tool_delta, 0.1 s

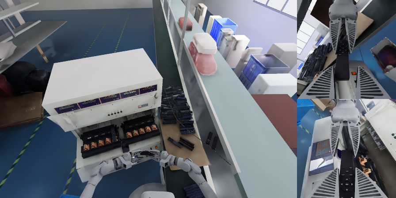R -10 1217 492, -83 37 42, -1 -76 65, 36. L -88 1225 489, 82 37 44, 0 77 -64, 55. Camera 1322, -2 72 69, 100 2 0

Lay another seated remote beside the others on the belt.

R467503459495496511464 L504500469501500499501
